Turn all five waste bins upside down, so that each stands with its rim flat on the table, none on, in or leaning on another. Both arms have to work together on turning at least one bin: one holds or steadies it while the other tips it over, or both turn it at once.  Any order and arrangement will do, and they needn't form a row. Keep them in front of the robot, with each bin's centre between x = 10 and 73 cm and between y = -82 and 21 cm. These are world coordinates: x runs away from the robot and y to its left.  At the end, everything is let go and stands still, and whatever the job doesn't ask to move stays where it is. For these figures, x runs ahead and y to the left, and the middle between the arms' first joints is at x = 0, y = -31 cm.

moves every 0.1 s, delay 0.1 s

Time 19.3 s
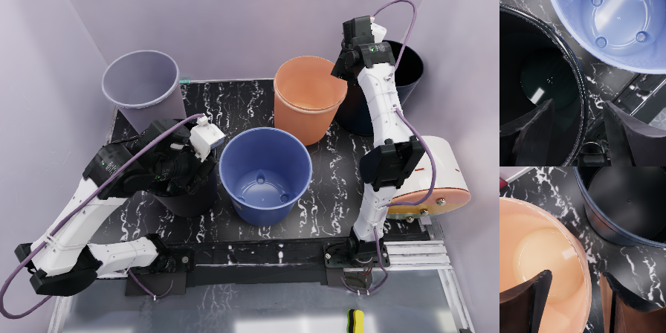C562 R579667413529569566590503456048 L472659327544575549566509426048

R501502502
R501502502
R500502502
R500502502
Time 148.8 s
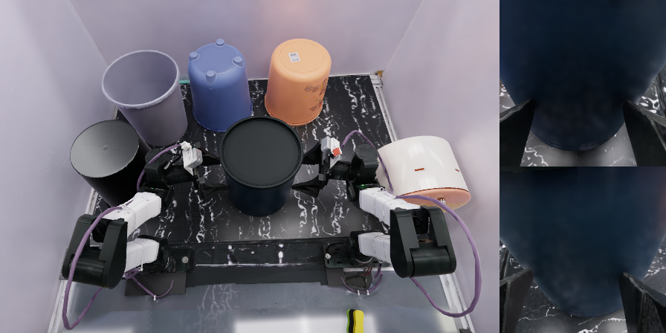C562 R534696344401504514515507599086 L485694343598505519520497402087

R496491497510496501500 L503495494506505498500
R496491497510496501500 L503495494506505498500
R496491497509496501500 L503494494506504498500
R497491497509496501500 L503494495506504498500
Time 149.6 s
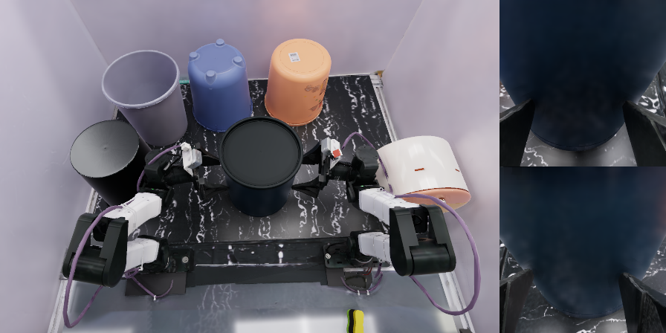C562 R534696344401503514514505599086 L485694343598504519519497402087

R497491497507496500500 L504493495505504498500
R497491497507496500500 L504493496506504498500
R497491497507496500500 L504493496506504499500
R497490497507496501500 L504493496506504499500
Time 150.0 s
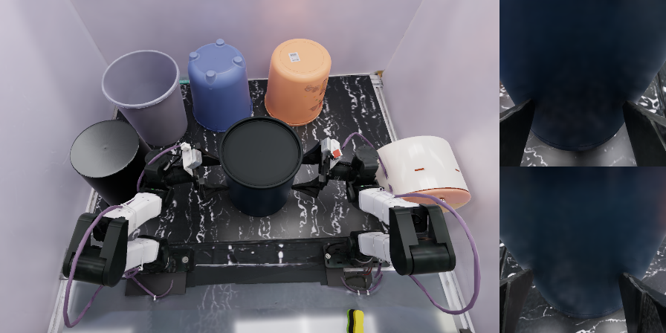C562 R534696344401503514514504599086 L484694343598504519519497402087

R497490497506496501500 L504493495506504499500
R497490497506496501500 L504493495505504499500
R502491498507496501500 L499493496505504499500
R507491499507496501500 L493493498505504499500
R514488494505499501500 L486494495506501499500
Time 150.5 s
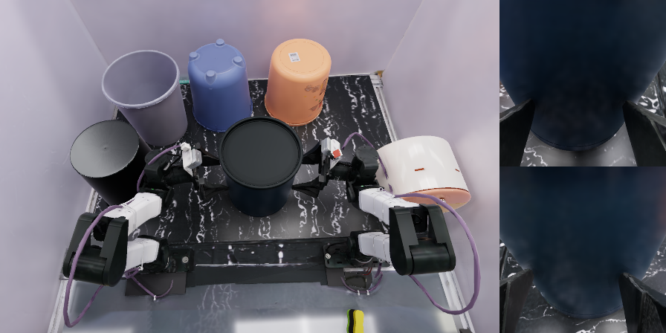C562 R535696344401503513513504599086 L484694342598504518518497402087

R520487491503503500500 L479495494507497499500
R520487483498509501500 L475502488508488500500
R518491477492514501500 L473513483505480501500
R513502472484516502500 L476522484500478504500
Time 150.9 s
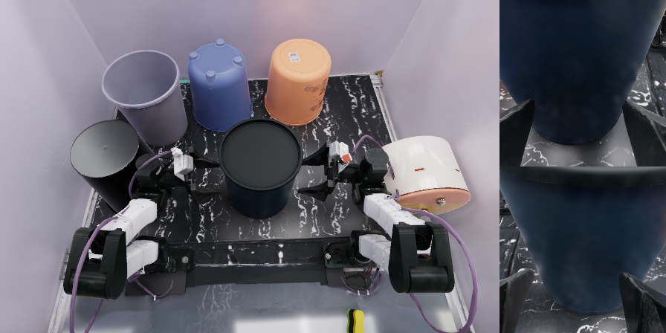C562 R538691338401501510510498599086 L480692337599501516516503401087

R512507474478517503500 L477526492495476505500
R511512477471517504500 L483533502488476508500
R510516480465517505500 L487544505481476510500
R508516483461516506500 L494550503479476514500
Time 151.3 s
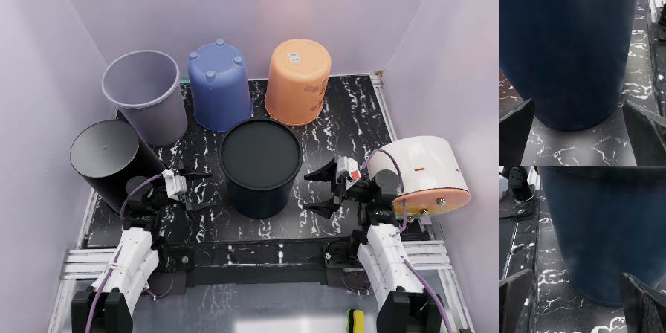C562 R541690326401500517517506598086 L476693330596501528528511405087

R506516485458515507500 L499553501480477517500
R505514489457514507500 L503549504484477517500
R504511491458513506500 L504545512487475517500
R504507495459513505500 L506538520491474515500
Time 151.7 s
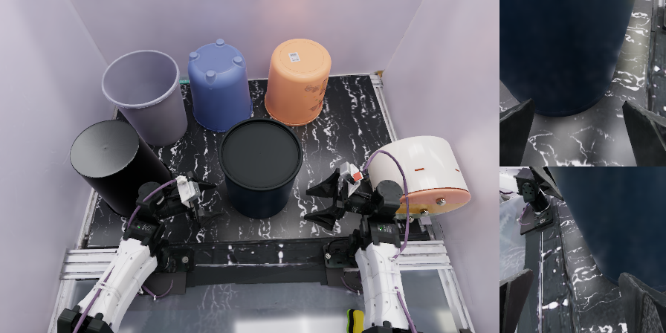C562 R541692318402502522521536591086 L481702325593515534534502406087

R504501496463513504500 L509530525494472512500
R504499499466514502500 L508523531496474509500
R504501501467515501500 L507513537500476505500
R504503504467516499500 L508501542504479501500
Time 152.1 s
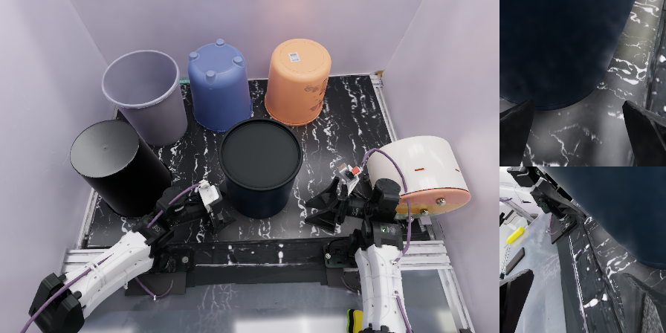C562 R541693313403506524522565573086 L488711323587531538540499408087

R505505506467517498500 L513492544506482498500
R506506508469517496500 L523484545508486496500
R506508509470517495500 L533477548509489494500
R506507509477514494500 L529472544511490493500
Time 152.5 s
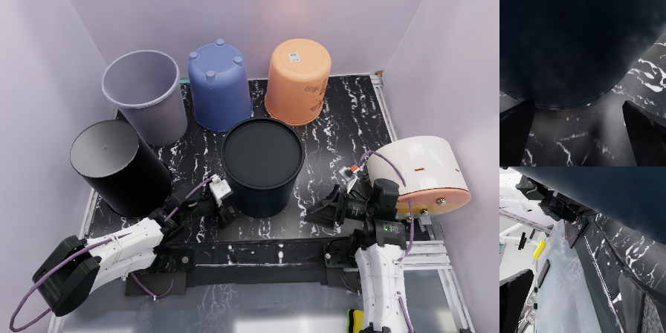C562 R541693311405513529526584548086 L491718330582539543547497412087

R506508509479514494500 L532470544511490492500
R506508508480513493500 L533470544511491492500
R506508508481512493500 L535472545510491492500
R507507508480512493500 L539473547510491492500
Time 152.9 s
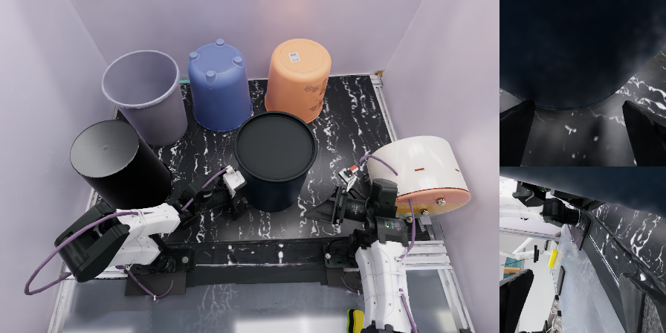C562 R542695311408521532530591528086 L501718337581539543548498412087

R507508508480512492500 L538475545509492492500
R507508507481512492500 L537476542508492493500
R507508506481511492500 L538477543508492494500
R508509506481511492500 L538479542507492494500
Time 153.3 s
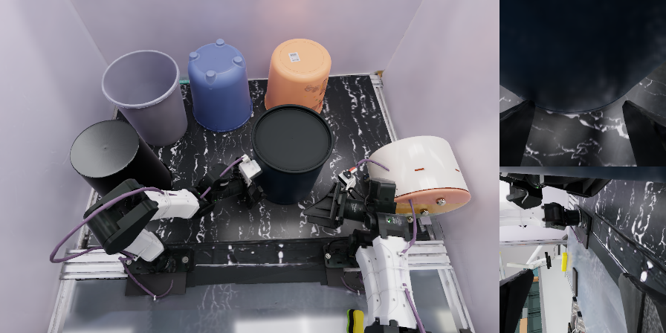C562 R542696311410530532534594508086 L512717346582537544548499412087

R508508507481511492500 L536481541507492495500
R508508506481511491500 L536483540506492495500
R508507506481511491500 L536484540506492495500
R508507506482510492500 L534486539505492496500
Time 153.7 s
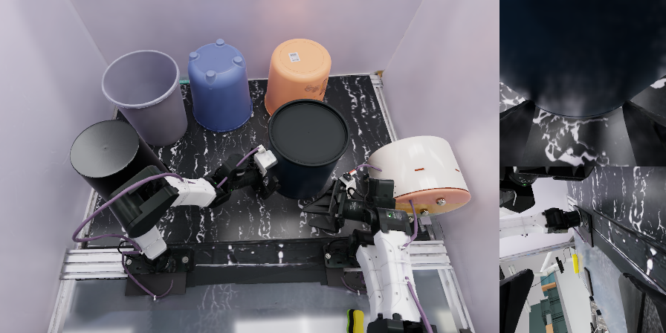C562 R543698311413538530536593488086 L524715354583535544547500412087

R508507506481510492500 L535488540505492497500
R508507505480510492500 L534489540504492497500
R508505505481509492500 L531492539503492498500
R508504505481509492500 L532494538503492499500
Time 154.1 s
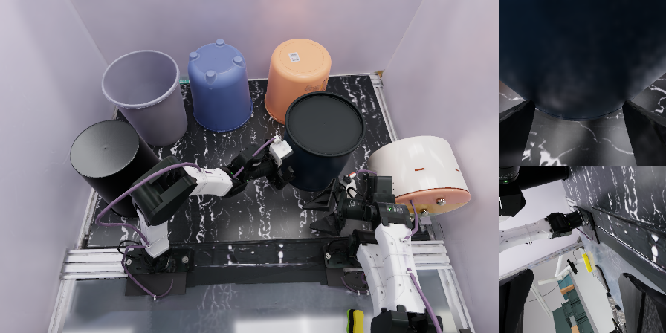C562 R543699311415545527537588469086 L537714361584532543545500411087

R508504505480509493500 L532494538503492499500
R508505505481509493500 L530496537502492500500
R508504505481509493500 L531497537502491500500
R508503505481509493500 L531499537502492501500
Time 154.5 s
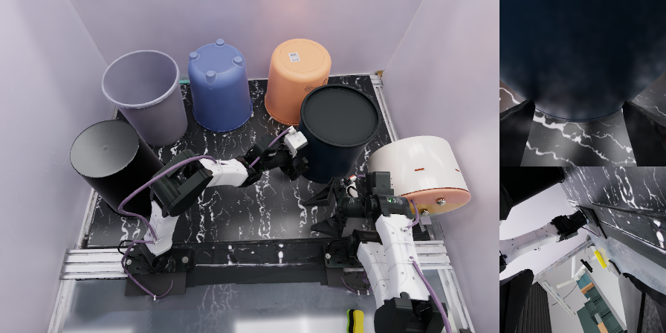C562 R544699311417551522536580451086 L548713369585530543545501410087

R507502505482509493500 L530500536502491501500
R507502505481509493500 L530501536501492501500
R507503505480509493500 L530501536501492501500
R507503505481508493500 L527502534501492501500
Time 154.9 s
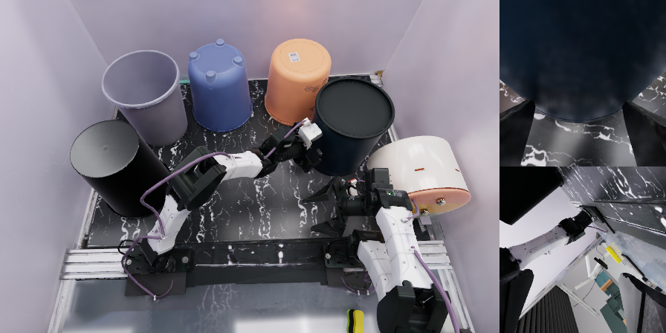C562 R544699312418555517533569436086 L560712376586530542544501410087

R508503505479509493500 L526502534501492501500
R508502505480509493500 L523503531501492502500
R508502504481508493500 L520504530501491502500
R508502504481508492500 L516505527501491502500
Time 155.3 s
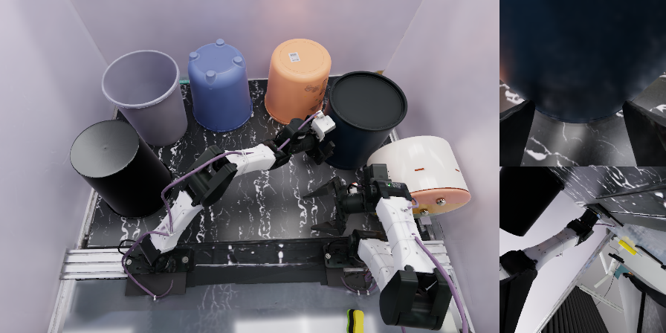C562 R544699314419558511530556423086 L571712383586529542543501410087

R508503504482508492500 L511506524500491502500
R508503504483508492500 L508506523500491502500
R507503502485506493500 L504505521500491502500
R508503502484507492500 L502506520501491502500
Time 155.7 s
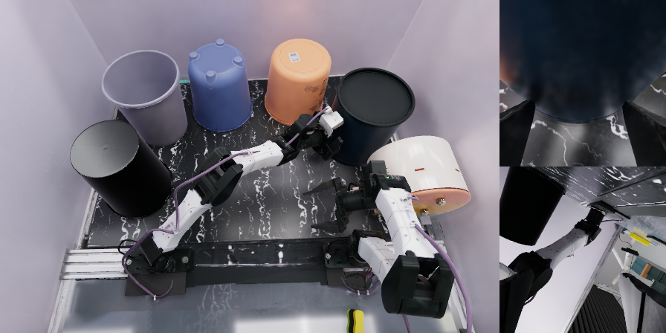C562 R545699315420560505526542413086 L577712387586529541543501410087

R508503502481507492500 L501506519501491502500
R509503502481507491500 L501506519501491502500
R509504502477508490500 L499506518501491502500
R510505501474508489500 L496506516501491502500
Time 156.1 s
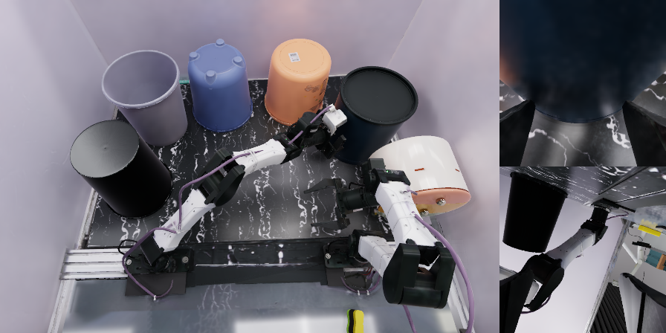C562 R545699316421562500522528406086 L579712388586529541543501410087

R510506499474508489500 L494505515501491502500
R510506497476507489500 L494504515501491501500
R509505495483505490500 L494503516502491501500
R508503495489503491500 L494502516502491501500
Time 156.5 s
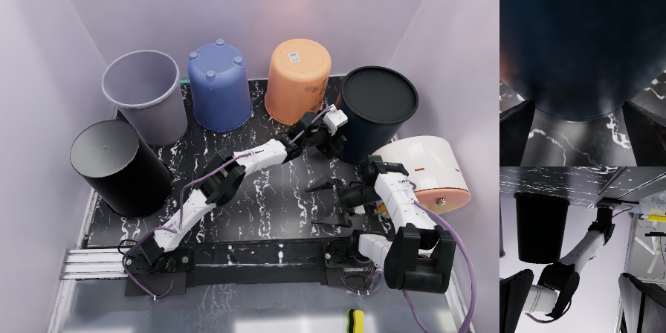C562 R546700317424564492516507402086 L579713388586531541543500410087

R508503495492501492500 L495501515502492500500
R507502496494500493500 L495501513502493500500
R507502496495500493500 L496500510501494500500
R507502496496500493500 L497500508501496500500
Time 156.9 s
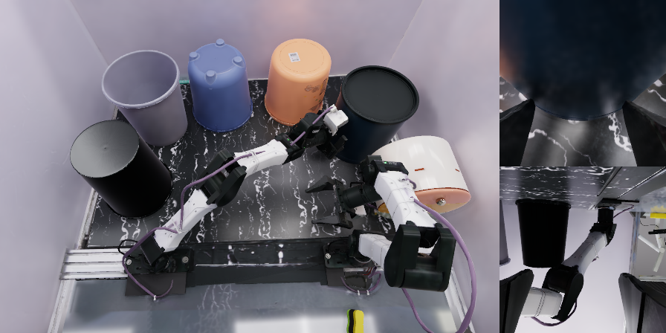C562 R546700317425565490514502401086 L579714389584531544546501411087

R506502496496500494500 L497498507501497500500
R505502496497500496500 L498497505
R503502497498500497500 L499497503
R502501499 L499497502
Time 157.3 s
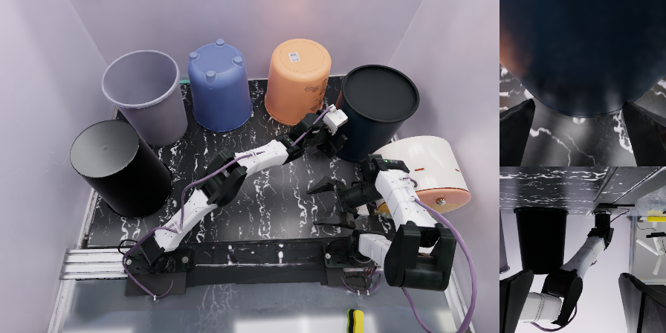C562 R547700316428568488515498401086 L579714390583531547549502413087

L499497501
L499498501
L499498501
L500498500
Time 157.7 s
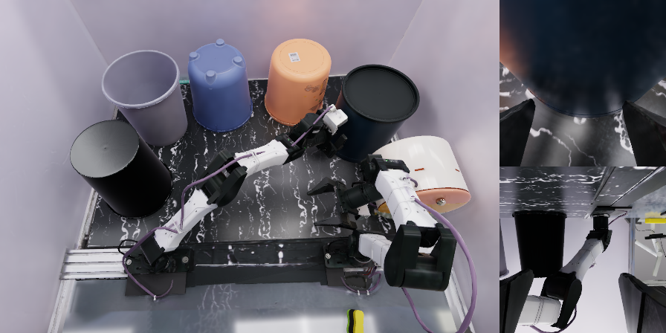C562 R548701316429569487515497401086 L579714391583531547549502413087

hold
L500498500
L500498500
L500498500
L499498501
L499498501
L500498501
hold
L501498499
hold
